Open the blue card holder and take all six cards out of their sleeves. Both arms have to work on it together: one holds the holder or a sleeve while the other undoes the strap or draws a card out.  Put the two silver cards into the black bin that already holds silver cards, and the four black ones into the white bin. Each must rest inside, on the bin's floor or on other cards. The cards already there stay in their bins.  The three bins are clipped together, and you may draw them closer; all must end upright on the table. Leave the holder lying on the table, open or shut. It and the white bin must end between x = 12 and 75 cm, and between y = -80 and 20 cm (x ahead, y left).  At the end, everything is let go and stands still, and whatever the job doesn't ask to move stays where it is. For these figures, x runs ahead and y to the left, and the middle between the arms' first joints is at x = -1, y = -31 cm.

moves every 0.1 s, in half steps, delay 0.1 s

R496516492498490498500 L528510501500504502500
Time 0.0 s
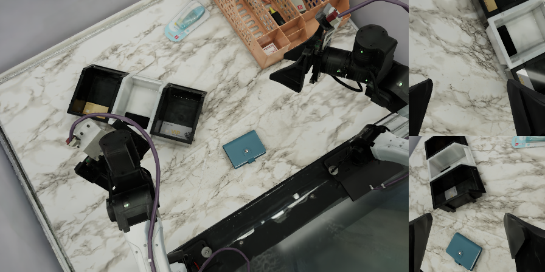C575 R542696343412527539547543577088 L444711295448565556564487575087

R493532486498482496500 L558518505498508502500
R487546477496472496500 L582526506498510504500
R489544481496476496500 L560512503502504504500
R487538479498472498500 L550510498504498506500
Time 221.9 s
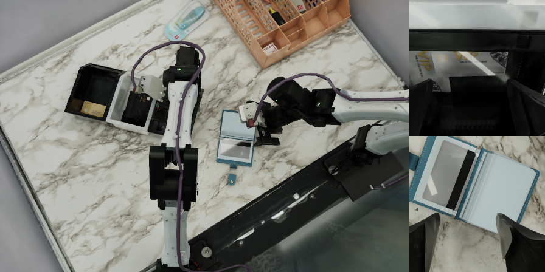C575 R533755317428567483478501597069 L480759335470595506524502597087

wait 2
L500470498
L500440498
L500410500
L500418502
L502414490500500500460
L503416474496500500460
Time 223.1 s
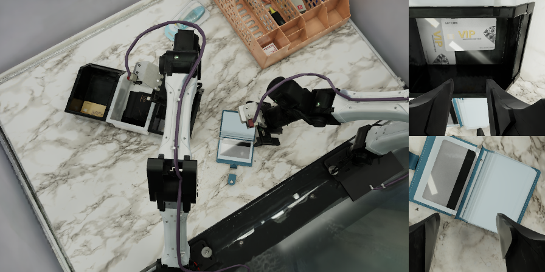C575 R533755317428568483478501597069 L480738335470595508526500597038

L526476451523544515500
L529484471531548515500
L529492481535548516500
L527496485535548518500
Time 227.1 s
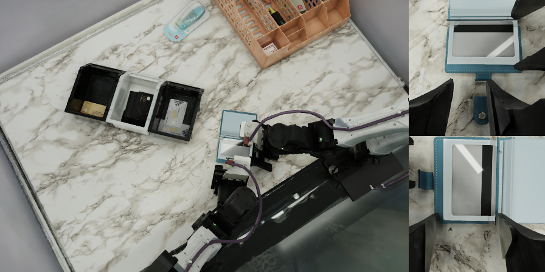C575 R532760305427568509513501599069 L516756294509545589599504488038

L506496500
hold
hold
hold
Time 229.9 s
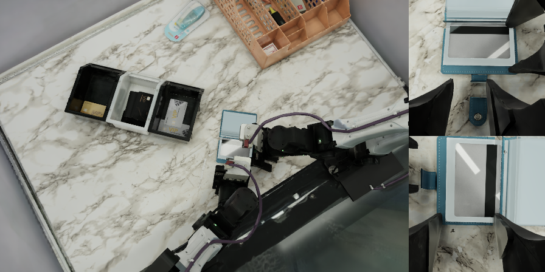C575 R532762304426567508512501599063 L517756294510544589599501488038

R506504500
R506504500
R506504500
R506504500
R504504500502500496500
R504506500506500496500
R504506500506500496500
R504506500
R504506502502500496483
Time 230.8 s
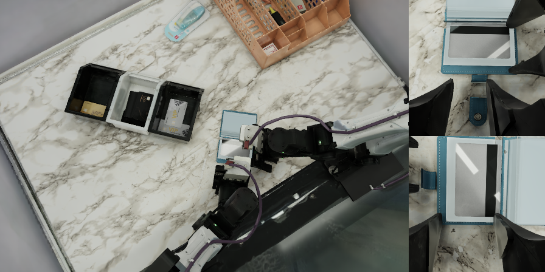C575 R532762303426567510512499599063 L517756294510544589599501488038

R504504502502500496483
R502504500500500498487
R502504500502500498490
R502504500502500498490
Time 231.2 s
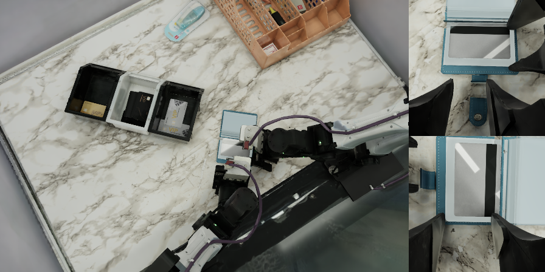C575 R532762304426567510513499599057 L517756294510544589599501488038

R502504502500500498490
R502504502
R502504502
R502500502490498500490
R504494506480498499490
R504490506466498502490
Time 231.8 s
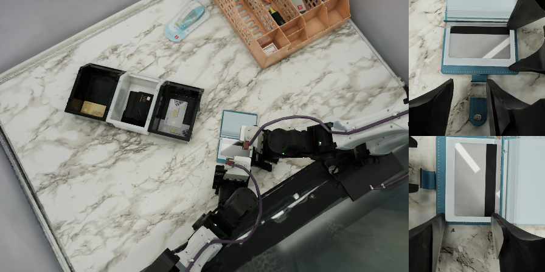C575 R532762304426567510513499599057 L517756294510544589599501488038

R504484508456498504490
R504482510452498504490
R503480512450500504490
R503480516450500504490
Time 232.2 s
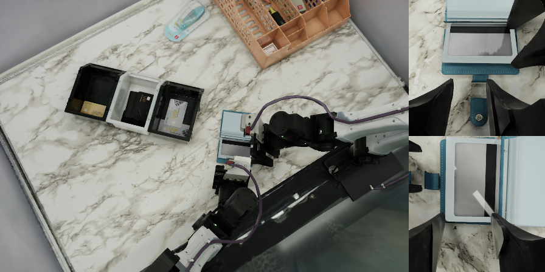C575 R532760304425566495511521597057 L517756294510544589599501488038

R503480518450500504490
R503482520450500504490 L501508516
R503482520454502504490 L503516528
R503486518466502502490 L505516528
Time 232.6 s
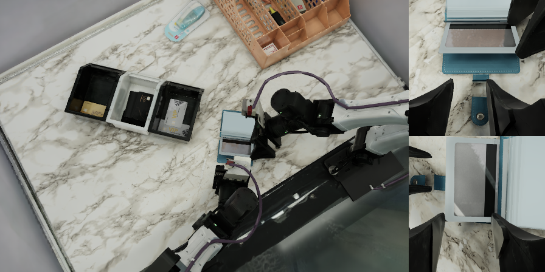C575 R532757306423560477509546588057 L517757295510545589599502488038

R503488518470504501490 L508502536
R501490520470504501490 L510496535
R501490520470504501490 L512494537
R501492518478504501490 L515492531
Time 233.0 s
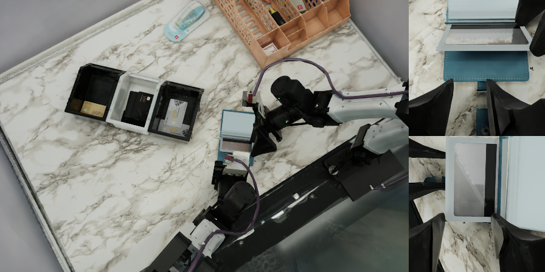C575 R533755308423554466508560579057 L516760298509545589599503488038

R501494516488506499490 L515488529
R499496514496506498490 L515486529504502494500
R499496514498506498490 L515484533504502494500
R499498514498506498490 L514484535504502494500
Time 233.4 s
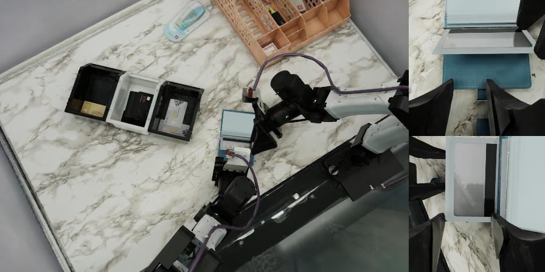C575 R533755308423551463507565575057 L517760301509546588599503488038

R499498514498506498490 L515484531504502496500
R499498512500506498490 L513484525504502496500
R497498512 L513484521504502496500
R498498510 L511484519504502494500
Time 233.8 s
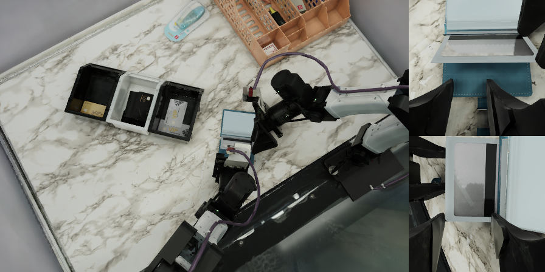C575 R533755309422551462507567574057 L517761303510546588599503487038

R498498510 L511484519504500494500
R498500510 L509486516504500494500
R498500510 L511486517504500496500
R498500508 L509486514
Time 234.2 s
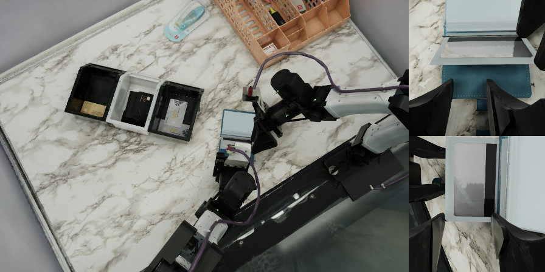C575 R533755309423551462508567574057 L518760303510546588599503487038

R498500510 L506490508
R498500508 L502496504
R498500508
R498500506
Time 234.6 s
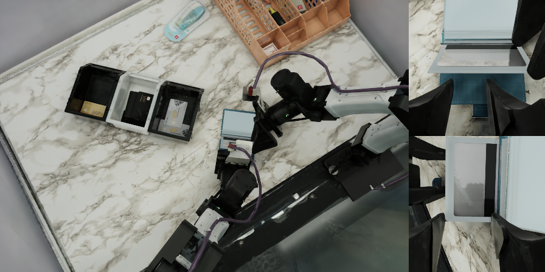C575 R533754309423551463509567574057 L519759305511544589599501487038

R498500506
R498500506
R498500504
R498500504
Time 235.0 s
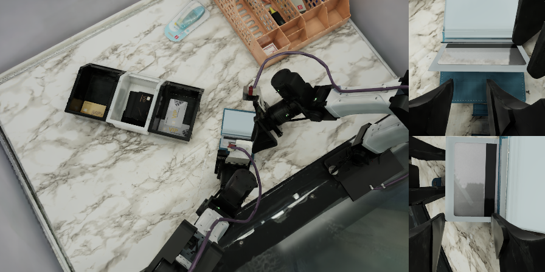C575 R533754309422551463509567574057 L519759305511544589599501487038

R498500504
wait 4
L502498510
L505494522
L505492528
L505492528
L503496522
R500498494 L505494524
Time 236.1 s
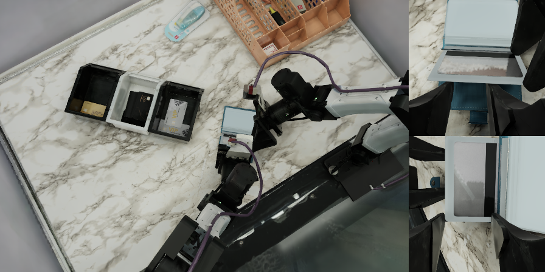C575 R533755311422552466511565575057 L519758309511544589599501488038

R500496490498496502514 L505492520
R501496488496494502508 L503490516
R501496484496492504506 L504488510
R501496484496490504500 L502496502
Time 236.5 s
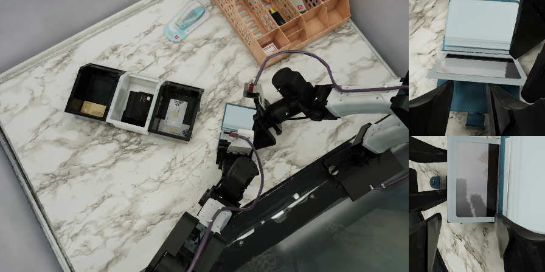C575 R533755312422553468514565575064 L520757312511544589599501488038

R501496484496490504500
R501496484496490504500
R501496484496490504500
R501494484496492504506
R501492486496494504506
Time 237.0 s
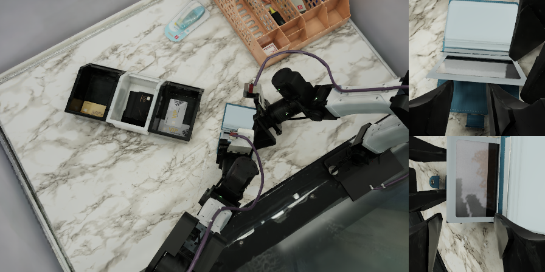C575 R533755312422553468513565575064 L520757312511544589599501487038

R503486488496494502507
R506484492
R518478493
R529472489
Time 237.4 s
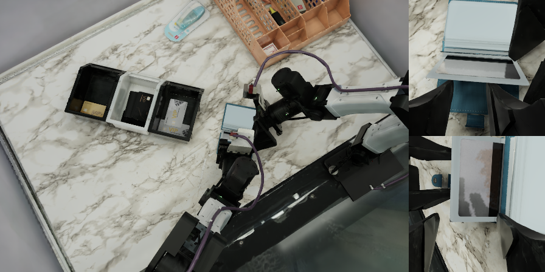C575 R533755311422553466511565575070 L520757312511544589599501487038

R529472489
R527474489
R527482487496496504500
R527486485496496504500
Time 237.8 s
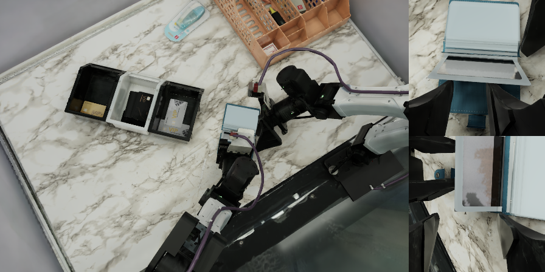C575 R536752311423554467513564576071 L520757312511544589599501487038

R525484485496496506500
R523482483496496508500
R521480483494494508500
R517482483494494508500
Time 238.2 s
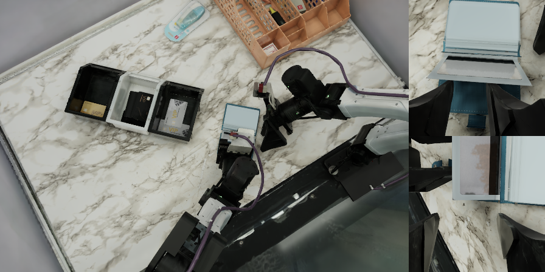C575 R540752311423555468514563576071 L520757312511544589599501487038

R511482482494494508500
R507484482494494508500
R505484484494494508500
R503484486494494510500
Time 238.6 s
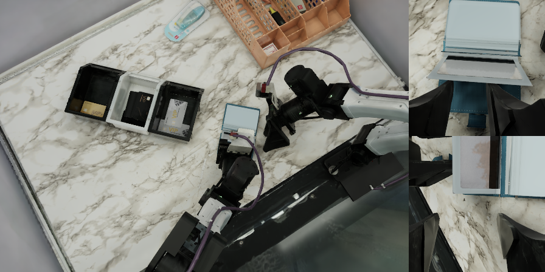C575 R541752311423556468515564576071 L520757312511545589599502487038

R501482486494494510500
R501484488496496508500
R498488492498498506500
R498494496
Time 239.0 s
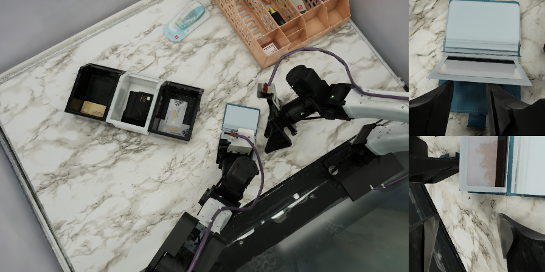C575 R542750310423553465511565575071 L520757312511544589599501487038

hold
hold
hold
hold
hold
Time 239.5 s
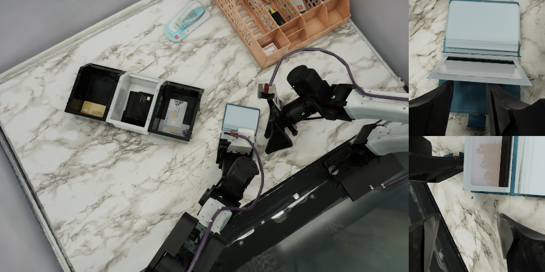C575 R542750309422552465510566575071 L520757312511544589599501487038

hold
hold
hold
hold
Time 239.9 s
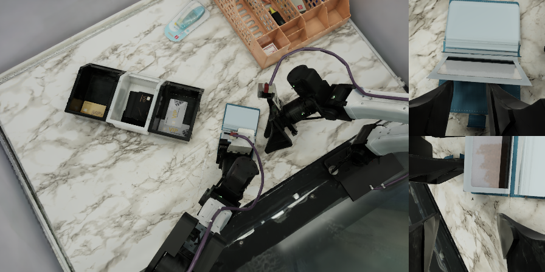C575 R542750309422552465510566574071 L520757312511544589599501487038

R507498516512510503460 L504486504500506500500
R515496531522520505460 L508474510500514498500
R520492545532530507470 L511462527498514500500
R517484559540536510500 L510462541496510500500
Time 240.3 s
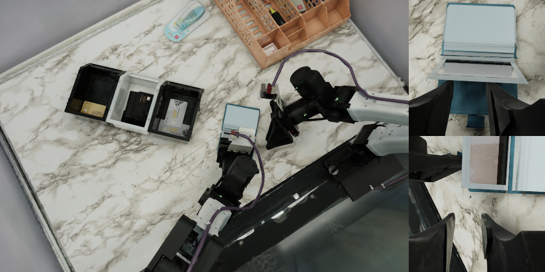C575 R543750310420552470512563577032 L521754313514544589599501485038

R515486565540540508500 L512480551490506504500
R517490567540542506500 L510502551484504505500
R521494569538544504500 L506530550476504509500
R523492571540544506500 L504554548467502511500
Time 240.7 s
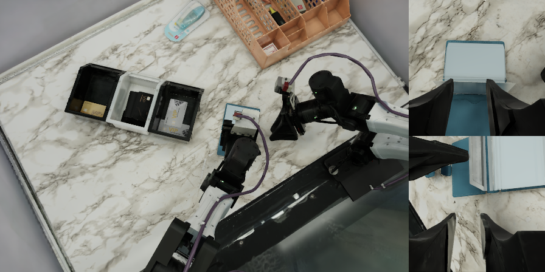C575 R546747316414550492521549584030 L523745323516542589598499483038

R515494557530534503500 L504570542463504510500
R508498542518524501500 L502576536461502510500
R503500530510516498500 L496564502453508512540
R501500522506510498500 L491548472445510513540
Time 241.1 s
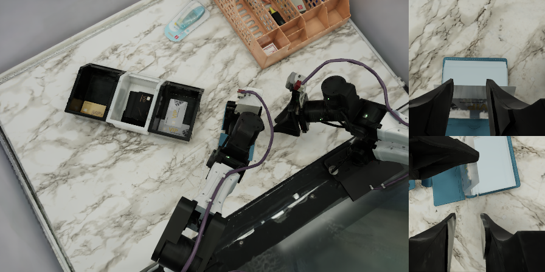C575 R548746322412547510531539587030 L525748333516551584598499482043

R489500532500516504469 L488540447441514513538
R480500539494520510469 L489536443443512511511
R474498545491522514481 L487540443449512510507
R480496535493518512500 L484540451460508508500
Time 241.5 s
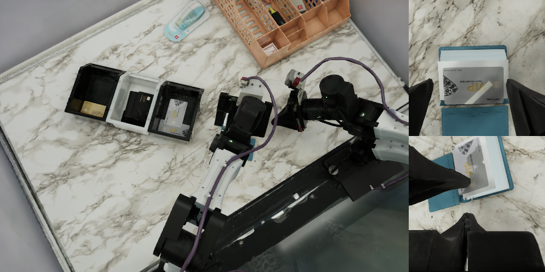C575 R547748324413547514536541584000 L526749331517568571597499477086

R478484533497516514500 L486542457466508508500
R479476531501514516500 L488542463470506509500
R481482531499514514500 L491538470472506507500
R483488531497514512500 L491540474472504507500
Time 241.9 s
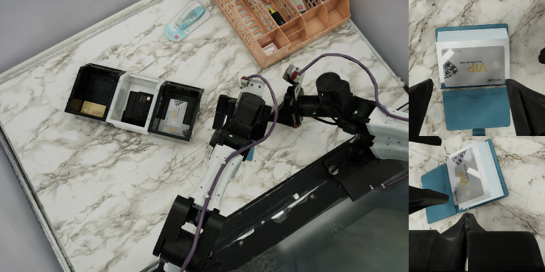C575 R544749327412545517539546580000 L524750326517577562597499474086

R485490529497512512500 L489542475472504507500
R485490529497512512500 L489542473474504507500
R485488525499512512500 L489540475476504505500
R487486517502508510500 L491536478480504505500
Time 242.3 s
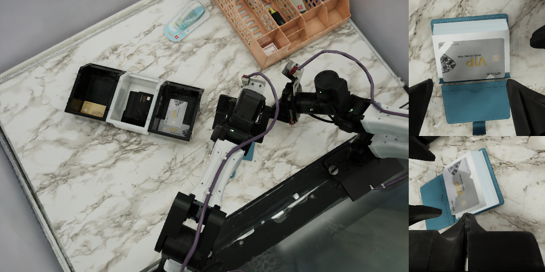C575 R542749330412543520542550576000 L524751325517582555596498473086

R491486514504506508500 L493534484484502503500
R495488512504504504500 L493532488486502503500
R498492508 L492530490488500503500
R498494508 L492528492490500504500
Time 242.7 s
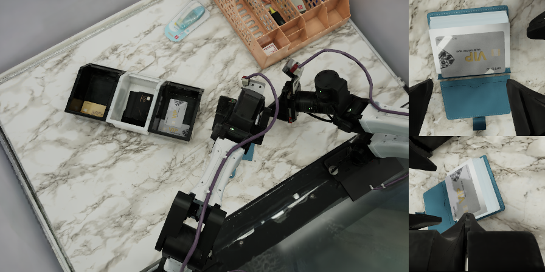C575 R541748331411540521541552575000 L524752323517584552596498472086

R498496508 L494524492492500502500
R498494508 L496516494
R498494506 L498506496
R498494504 L498504496
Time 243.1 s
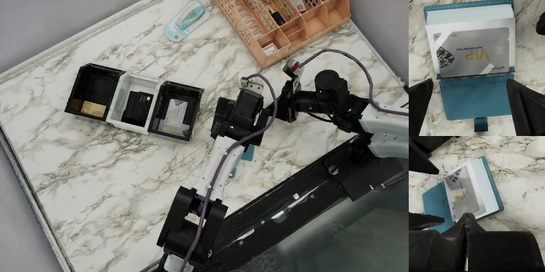C575 R541748332411540522542551575000 L523755323517586549596498472086

R498494504 L498504496
R498494502 L498504498
R498494502 L498504498
R498494502 L498504498
R498494502 L498504498
R498494502 L498504498
R498494502 L500504498
R498496502 L500504498
R498496502
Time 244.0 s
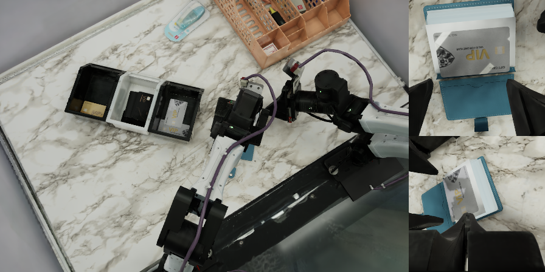C575 R541748332411540522542551575000 L523755322517586549596498472086

R498496502
R498496502
R498496502
R498496502
R480510503
R468520505
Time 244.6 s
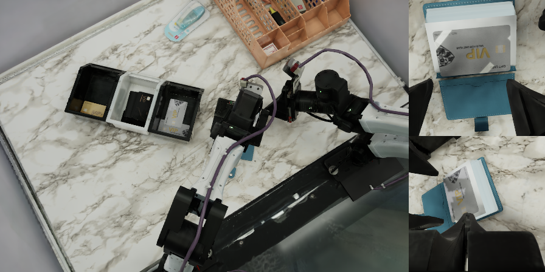C575 R541748332411540523542551575000 L523756322517586548596498472086

R466524504
R470524501
R474512503504502506500
R480510503504502506500
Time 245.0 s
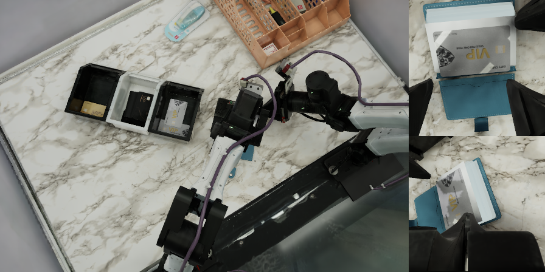C575 R538752333412542523543551574000 L523755322517586548596498472086

R486516497 L502502500500498500500
R490516496 L504502500500496498500
R494522492 L506504500500494498500
R498528490 L508504500500492498500
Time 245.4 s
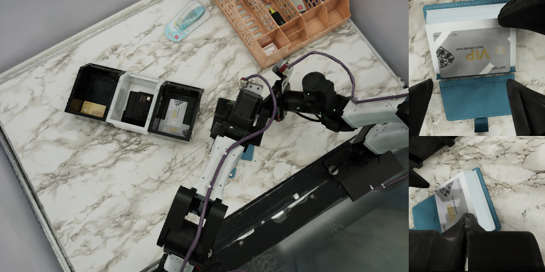C575 R535753335411539525543550575000 L523756322517586549596497472086

R501530488 L508504502500492496500
R503532486 L506504502502490496500
R505530484 L504502502502492498500
R509524482 L504502502502492498500
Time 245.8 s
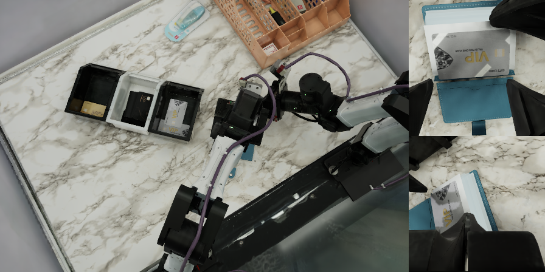C575 R533755336411538525543550575000 L523756323517585549597496474086

R511520482496498496500 L504498502502494500500
R513522481494498496500 L504498502
R513524479494498494500
R515524479494498494500
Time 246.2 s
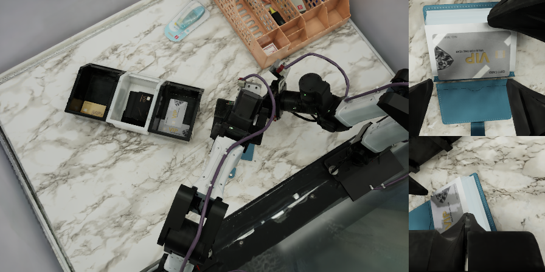C575 R533755336410536526542550576000 L523757323516585550597495476086

R513524481494498494500
R509518488494498496500
R506512492
R506512492496498496500
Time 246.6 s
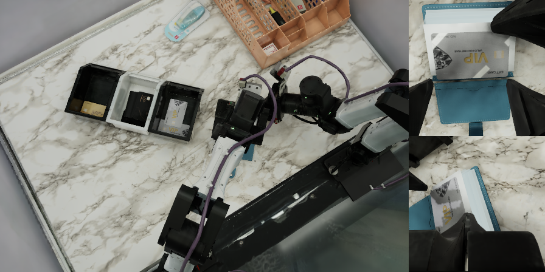C575 R533756335410537525542551575000 L524757323515585550597496477086

R508514494496498494500
R506512494496500494500
R506512494496500494500
R506512494496500494500
R506512494496498494500
R506512494496498494500
R506512494
R506512494
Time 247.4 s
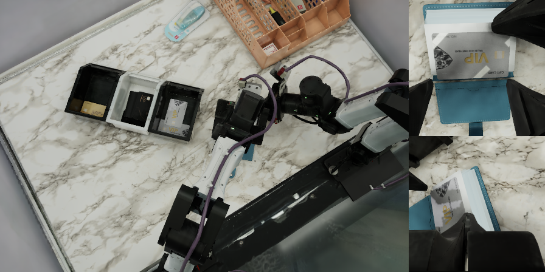C575 R534757334410537525542551575000 L524757323515585550597496477086

R506512496
R504510496
R504508496
R504508496
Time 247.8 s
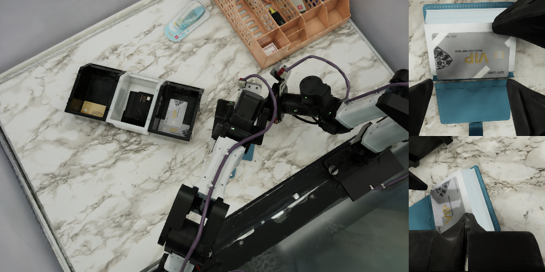C575 R534757334411537525542551575000 L524757323515585550597496477086

R504508498
R502508498
R502508498
R502508498
R502508498
R502508498
R502508498
R502508498
R502504498 L502500502498500496500
R502502498 L504502502498500492500
L502504502498500492500
